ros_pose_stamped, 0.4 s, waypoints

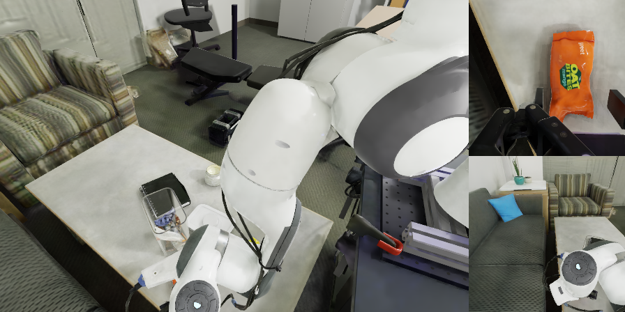R 534 294 34, 35 -25 -90, -59 -81 0, 69. Camera 307 484 777, 30 -68 -66, -91 -41 0
pose: {position: {x: 0.5337, y: 0.2943, z: 0.0336}, orientation: {x: 0.928, y: -0.301, z: 0.211, w: 0.068}}
gripper: {position: 0.0692}

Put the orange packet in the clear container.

pose: {position: {x: 0.5388, y: 0.2949, z: 0.0151}, orientation: {x: 0.928, y: -0.301, z: 0.207, w: 0.070}}
gripper: {position: 0.0695}
